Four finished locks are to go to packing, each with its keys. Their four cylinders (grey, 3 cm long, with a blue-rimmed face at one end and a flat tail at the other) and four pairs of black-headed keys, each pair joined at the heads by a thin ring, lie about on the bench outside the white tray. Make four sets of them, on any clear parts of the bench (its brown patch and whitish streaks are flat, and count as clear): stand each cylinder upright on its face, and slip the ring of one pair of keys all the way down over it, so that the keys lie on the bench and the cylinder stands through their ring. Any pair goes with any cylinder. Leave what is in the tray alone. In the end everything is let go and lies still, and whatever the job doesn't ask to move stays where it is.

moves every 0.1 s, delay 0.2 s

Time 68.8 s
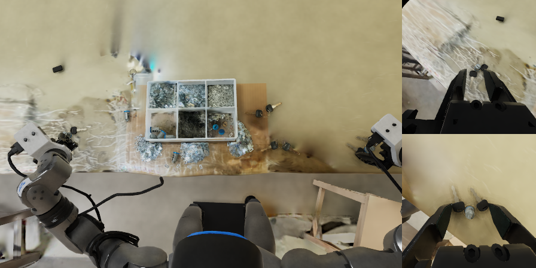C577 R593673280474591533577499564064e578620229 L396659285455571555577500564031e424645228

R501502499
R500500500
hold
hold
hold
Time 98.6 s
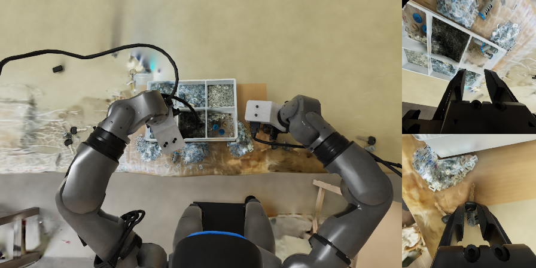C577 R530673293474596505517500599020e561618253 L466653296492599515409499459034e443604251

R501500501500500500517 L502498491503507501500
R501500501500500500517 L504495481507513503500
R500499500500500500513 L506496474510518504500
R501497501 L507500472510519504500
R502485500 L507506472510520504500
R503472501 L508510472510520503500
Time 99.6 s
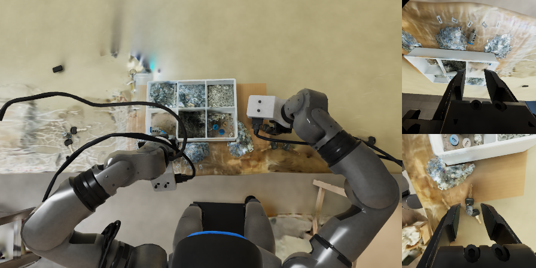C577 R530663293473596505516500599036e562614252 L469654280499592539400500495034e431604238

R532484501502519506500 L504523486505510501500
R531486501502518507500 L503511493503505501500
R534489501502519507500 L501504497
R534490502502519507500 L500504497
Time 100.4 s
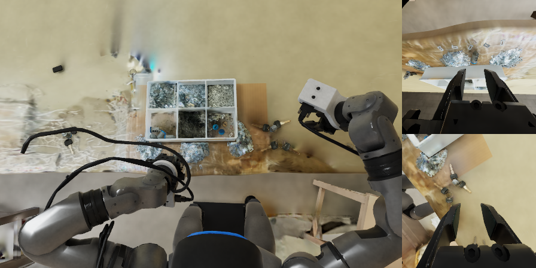C577 R553653294468592522554499584036e570610241 L470663273505587548401499511034e427609235

R536490503505520506500
R537491503505520506500
R538491503506520505500
R538490503506520505500
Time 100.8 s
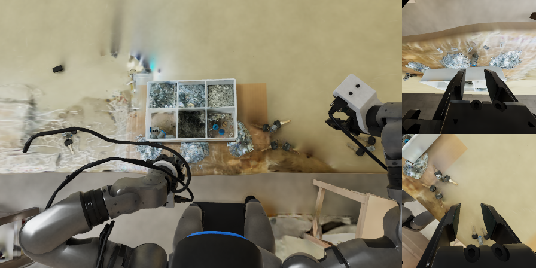C577 R566650294469589535573499568036e573610236 L470663273505588548401499511034e427609236

R538491502506520504500e504505494
R539491502506521504500e503506496
R538490502507520503500
R534488503507517502500
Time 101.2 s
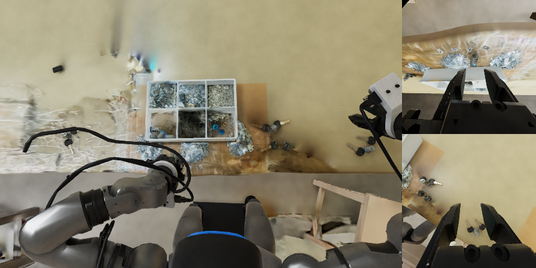C577 R579648295474585547587500549036e575610234 L470663273505588548401499511034e427609236

R529493501505514501500
R519497500503509500500
R514498500502506500500
R513499500502506500500
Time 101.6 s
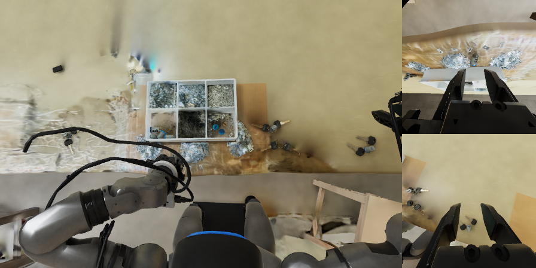C577 R589644296482580557595499531036e575611234 L470663273505588548401499511034e427609236

R514499499502507500500
R512499500502506500500
R511499499501505501500
R511499499501505501500
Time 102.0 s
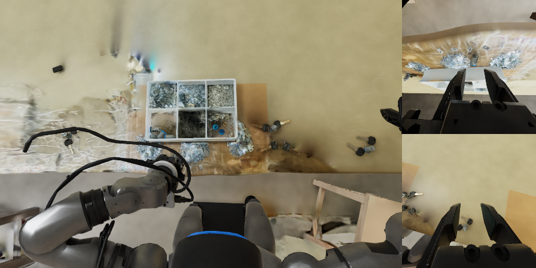C577 R594644296487579560597498524036e575611234 L470663273505588548401499511034e427609236

R510499499501504500500
R510499499501504499500
R506500499
R503500500
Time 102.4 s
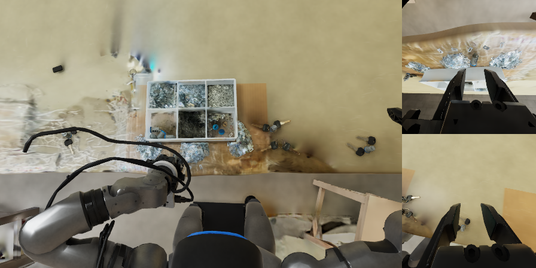C577 R597643296489577562598499518036e575611234 L470663273505588548401499511034e427609236

hold
R502501499
R501501499
R501501499
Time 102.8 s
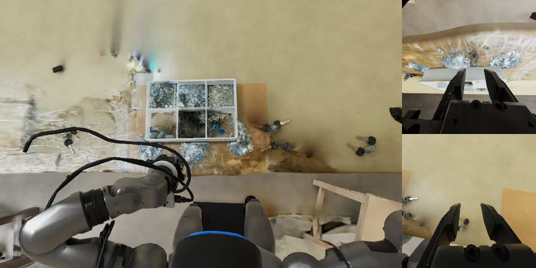C577 R598643296491577563599498517036e575612234 L470663273505588548401499511034e427609236

R502501499
R502501498
R501501498
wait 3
L500506500500500500491
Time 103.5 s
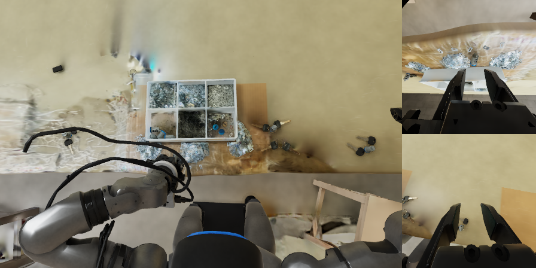C577 R598643296491577563599498517036e575611234 L470663273505588548401499511034e427609236

L500511500500500500490
L500513500500500500495
L500510500
L501508500
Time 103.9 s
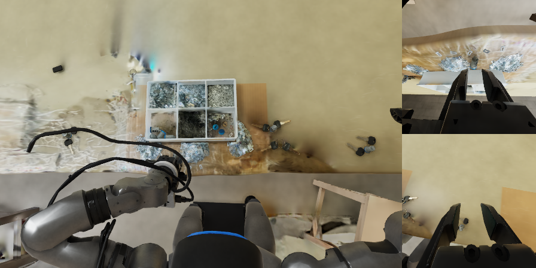C577 R598643296491577563599498516036e575611234 L470666273504588547401499511025e428609237

L501507500
L501508500
L500508500
L500506500
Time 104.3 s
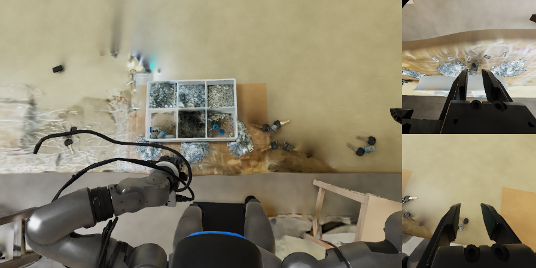C577 R598643296491577563599498516036e575611234 L470670273504588547401499511025e428611238

L501502500
hold
hold
hold
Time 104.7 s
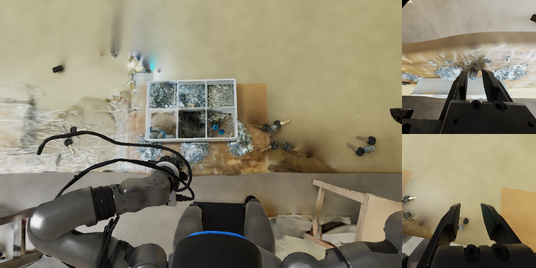C577 R598643296491577563599498516036e575611234 L470671273504588547401499510025e428611239

hold
hold
hold
hold
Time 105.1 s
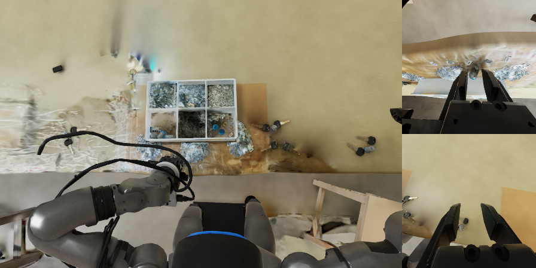C577 R598643296491577563599498516036e575611234 L470671273504588547401499511025e428611239

L500500500500500500476
L500500500500500500476
L500500500500500500487
L500500500500500500488
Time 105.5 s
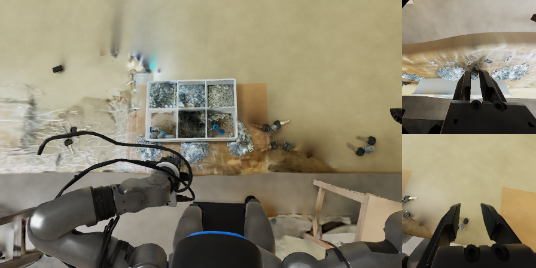C577 R598643296491577563599498516036e575611234 L470671273504588547401499511014e428611239

L500500500500500500488
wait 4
L501489500
L502477500
L504470498
L504471497
L510473498493494499490
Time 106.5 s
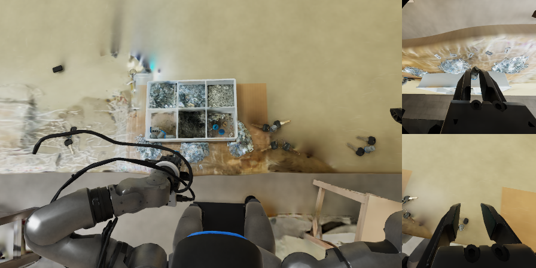C577 R598643296491577563599498516036e575611234 L471666274505587549401499512014e429609238

L517475499488488499490
L524478500485483499490
L527479501485481498490
L529486502485480496490
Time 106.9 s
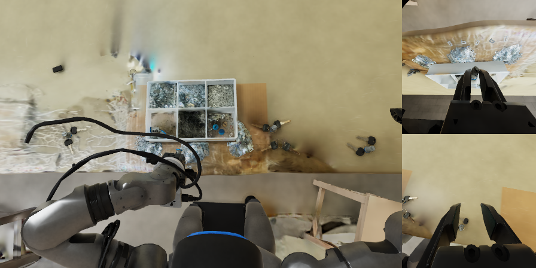C577 R598643296491577563599498516036e575611234 L475657273500591542400498506014e433603240

L530491502486480495490
L531494502486480494490
L531494503486480494490
L531494503486480493490
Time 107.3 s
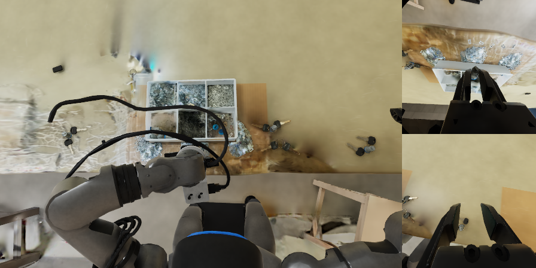C577 R598643296491577563599498516036e575611234 L485654273494597524401497486014e445598248

L532493503487480492490
L532493503487481491490
L533493503487481491490
L533492504488481490490
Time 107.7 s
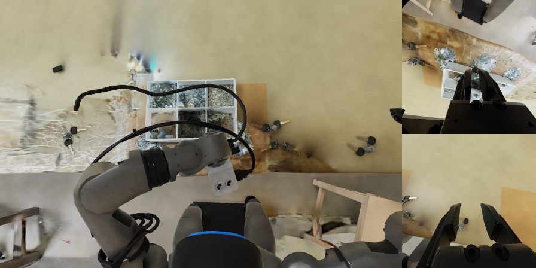C577 R598643296491577563599498516036e575611234 L496654273494600506406497465014e456598253

L534491504489481490490
L533491504489481489490
L534492503489481488490
L534493503489481487490
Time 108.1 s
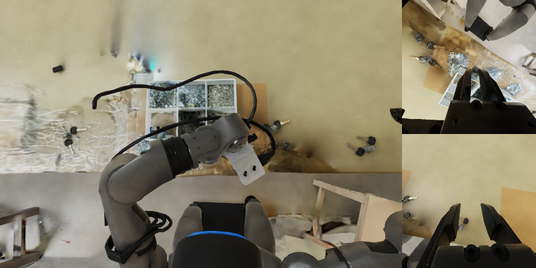C577 R598643296491577563599498516036e575611234 L506653274502600490416497446014e464601257

L534493503489481487490
L534495504490482487490
L534496505491482486490
L534497505492481485490
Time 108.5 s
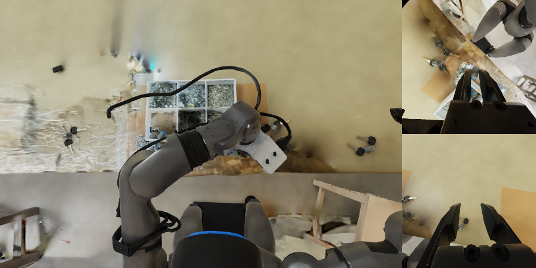C577 R598643296491577563599498516036e575611234 L517654274516596478429496430014e471605259

L534496505492481485490
L534497504492482485490
L534496505493482485490
L533496505494481484490
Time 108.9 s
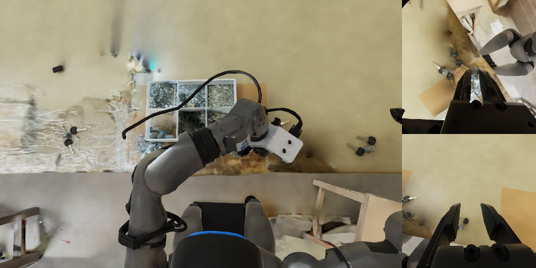C577 R598643296491577563599498516036e575611234 L528656274534590474444497417013e475610260

L534496505495481484490
L534496504495482484490
L534496504495483484490
L533495505496482483490
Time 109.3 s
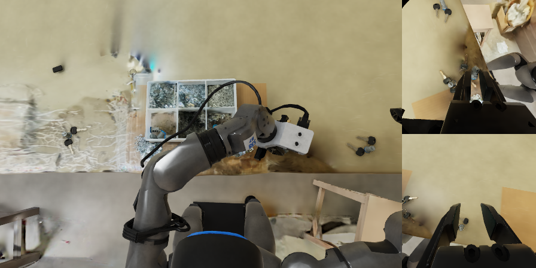C577 R598643296491577563599498516036e575611234 L539658275553581477463498407013e478615260

L533495505497482483490
L534497504498483483490
L534500504498484483490
L533502504499484483490
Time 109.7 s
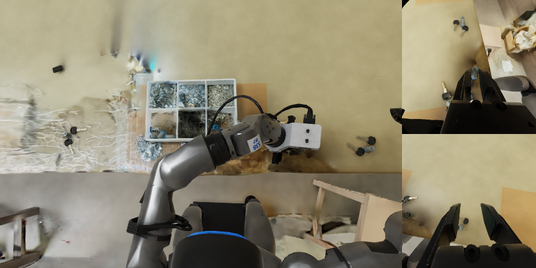C577 R598643296491577563599498516036e575611234 L550660276570570487484498401013e480621261

L530501505500485484490
L523498505501488488490
L518497506501490489490
L515498505501490490490
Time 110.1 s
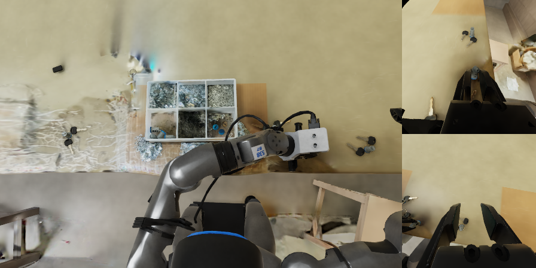C577 R598643296491577563599498516036e575611234 L560665276582558500501497400013e483630260

L514498504501491490490
L512496504502493491490
L510495503502495493490
L508496504502497495490
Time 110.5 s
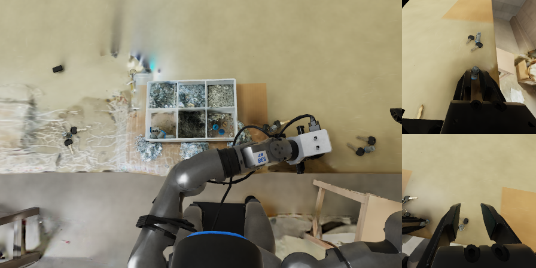C577 R598643296491577563599498516036e575611234 L565667277586550509513497401013e485635258

L508498503501499497490
L506497502
L503499502
L501501501
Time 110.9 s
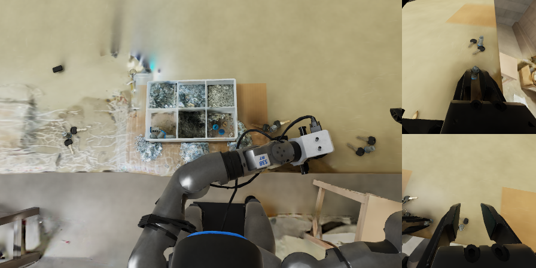C577 R598643296491577563599498516036e575611234 L567668278587547513516498401013e486637257

L501500502
L502498501
L502497500
L501497500
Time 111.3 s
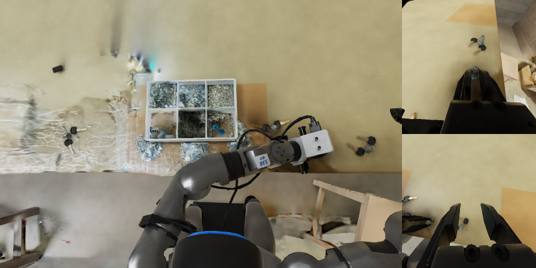C577 R598643296491577563599498516036e575611234 L567669278588546514517498401013e487638257

L501497500
L501497499
L501497500
L501497499
L501497500
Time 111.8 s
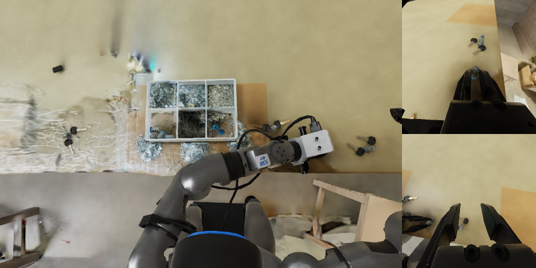C577 R598643296491577563599498516036e575611234 L568669278588546513516498401013e487638257

L501497500
L501498501
hold
L500499502
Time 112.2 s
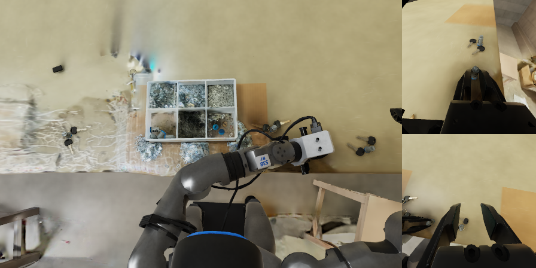C577 R598643296491577563599498516036e575611234 L568668278588546513516498401013e487638257

hold
hold
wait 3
L500501500500500500522
L500501499500500500522
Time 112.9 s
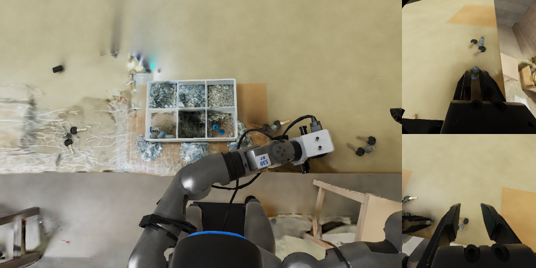C577 R598643296491577563599498516036e575611234 L568668279588546514517498401013e487638257

L500500499500500500516
L500498499
L498489499
L497481499
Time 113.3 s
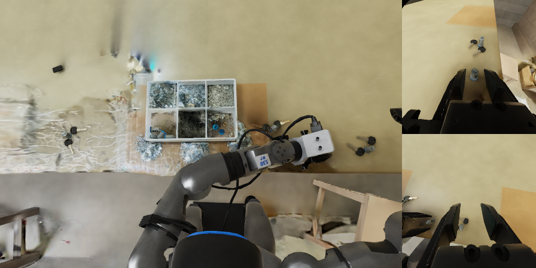C577 R598643296491577563599498516036e575611234 L568668278588545514516498401034e487637257

L496476499
L496475499
L484480499
L472484500
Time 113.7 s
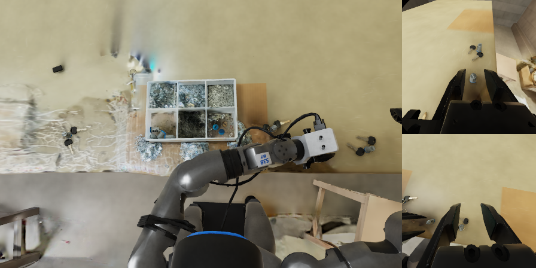C577 R598643296491577563599498516036e575611234 L567661278588545513515499401034e485634259

L464490499
L464494494
R487502496497494500500 L464496494
R474504492493487500500 L464495495
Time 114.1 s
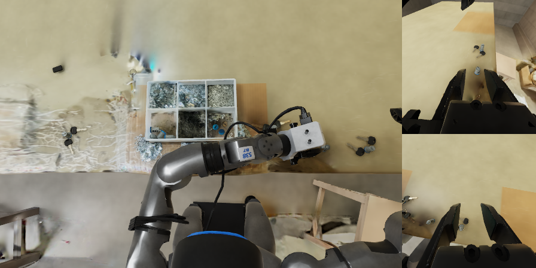C577 R598643296491577563599498516036e575611234 L557656280588546515517499401034e475631262

R463506489491482500500 L464494496
R461507488491481500500 L464494496
R461507488492481500500 L464494496
R461509488492481500500 L463494496e466503490
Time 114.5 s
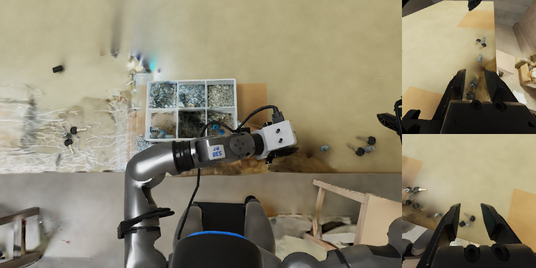C577 R590644293483582555595500531036e576611232 L543655281587546515517499402034e461631262

R462511488492481501500 L463494497e466503488
R463512488492482501500 L463493498
R464513488494483501500 L463493500
R464514488495483500500 L463495500
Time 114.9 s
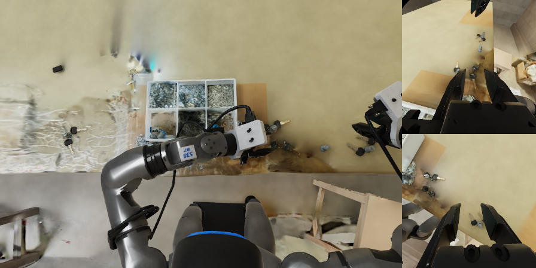C577 R576648289472586542586503551036e576610230 L529654280588546514517497401034e448631259

R464516489496483499500 L463496500
R465516491498484499500 L462496501
R466519491499484499500 L462497501
R466519491500484498500 L462497501
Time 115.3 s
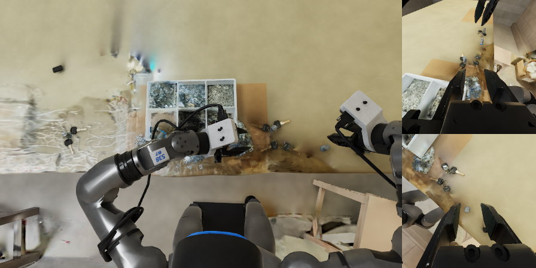C577 R564653285465589529574507567036e576611230 L514652281588546514517497401034e437630252

R466520492502484497500 L462498501
R466520492504485497500 L462497501
R467521492505485497500e501512504 L461497502502500500500
R467520492505485497500e501514506 L460498503
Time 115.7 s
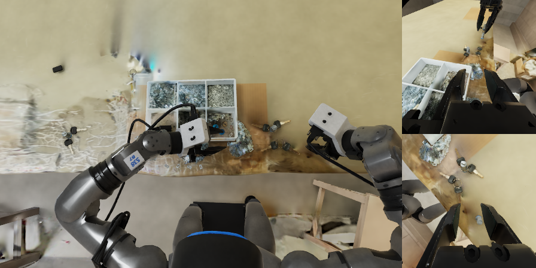C577 R553661281464591521560505580036e576612230 L500652281588546513516497401034e429628244

R478509498506490498500 L460498503
R490498504506495498500 L460498504
R498497504503499499500 L462499504
R500497503 L466499503
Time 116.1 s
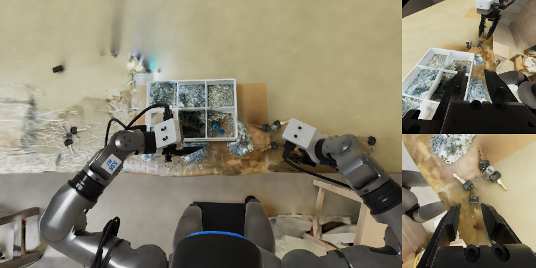C577 R544668278463591519548502588036e577616231 L487652282588546513515498401034e424625237

R499497504 L471500503
R499497504 L481500502
R499498503 L484501502
R499498502 L484502501
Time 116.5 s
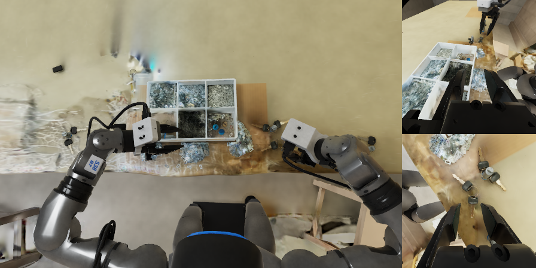C577 R544668278463591519548501588036e577616231 L477651283588545513515499401034e423624233

L483502502
L484502501
L486503501
L486503501
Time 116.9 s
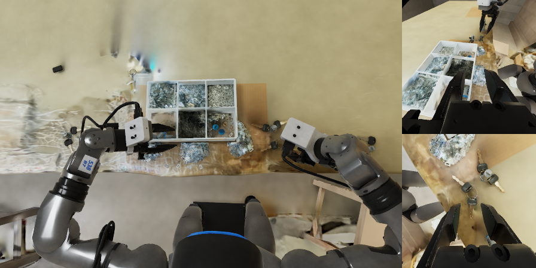C577 R544667279463591520548500588036e577616232 L473651283589545512514500401034e423624232

L487503501
L486503501
L489503501
L492502501
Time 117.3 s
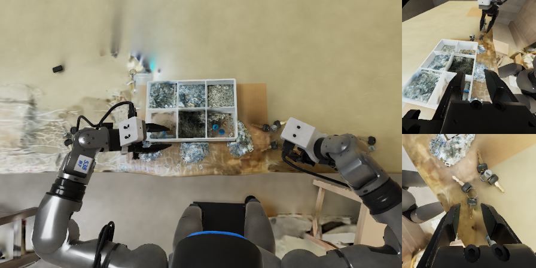C577 R543667279463591520548500588036e577616232 L470651283589545512514500401034e422624232

L495502500
L495503500
L495503500
L495503500
L497502500
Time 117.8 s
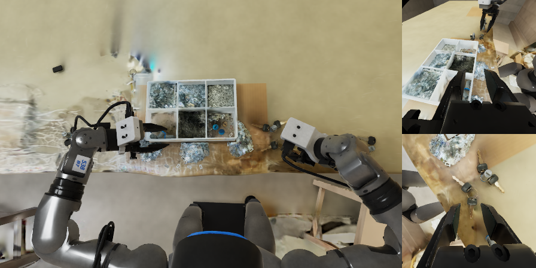C577 R543667279463591520548500588036e577616232 L468651283588545513514500401034e422624232

L498501501
hold
hold
hold
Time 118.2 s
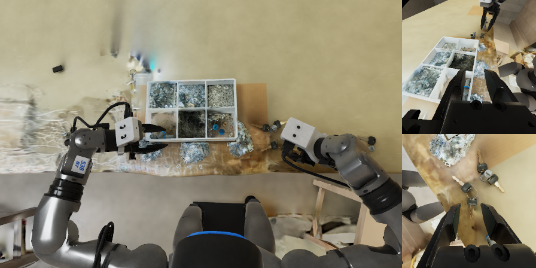C577 R543667279463591520548500588036e577616232 L468651283588546513515499401034e422624231

hold
R500503502
R500507504
R501509504
R502511501
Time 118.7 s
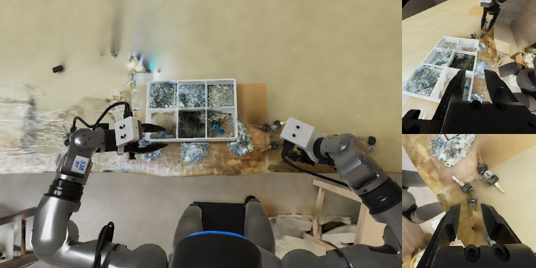C577 R543668279463591520547499588036e577616232 L468652283588546513516499401034e422624231

R502511499
R502511498
R502511498
R501510498
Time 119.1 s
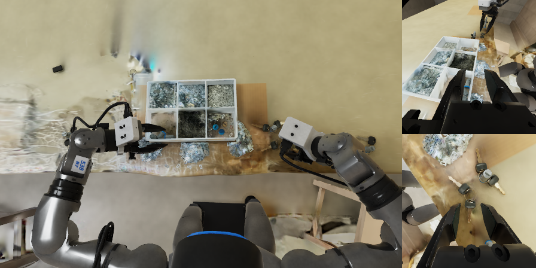C577 R543670280463591521547499588036e577618233 L468652283588546514516499401034e422624231

R501507499
R501504499
R502503498
R501503498
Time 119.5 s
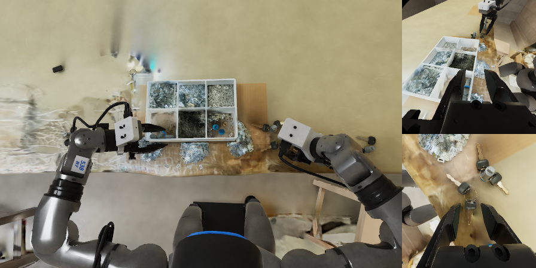C577 R543672280463591521547499588036e577619233 L468652283588546514516499401034e422624231

R501503498
R502503498
R501503498
R501502499
R501501498
R501501498
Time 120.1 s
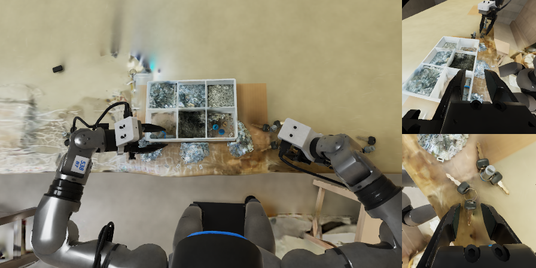C577 R543673280463591521547499588036e577619233 L468652283588546514516499401034e422624231

R501502498
R501501498
R501501499499501500464
R501501499499501500464
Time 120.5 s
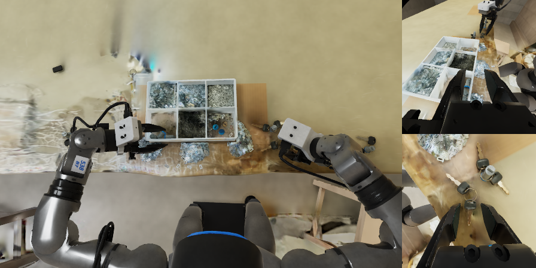C577 R543673280463591521547499588036e577619233 L468652283588546513516499401034e422624231

R500501499499500500480
R500501499499500500481
R500501499499500500481
R499501499499500500481
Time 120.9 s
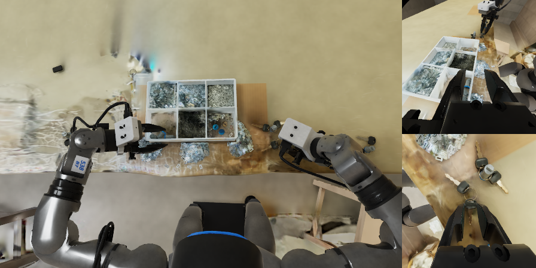C577 R544673281464591522548498588020e577618233 L468652283588546513516499401034e422624231

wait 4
R501493499
R502486499
R503479501
R501474505503499501490
R505469506506497501490
R511464507509495501490
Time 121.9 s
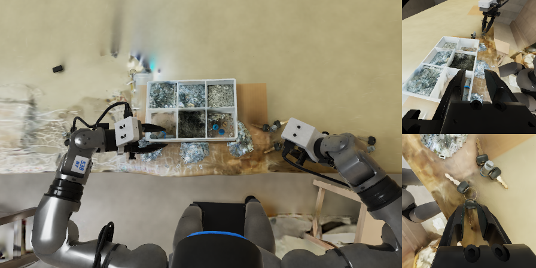C577 R545670279465592518549502587020e577617232 L468652283588546513516499401034e422624231

R517463509510493500490
R520464509509492500490
R526476507506492500490
R530486505504492499490
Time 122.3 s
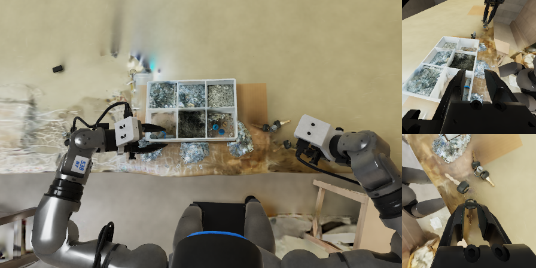C577 R550660279463591520545498589020e577613228 L468652283588546513516499401034e422624231

R532499500501493499490
R531504498499494498490
R523503498500496499490
R518503499
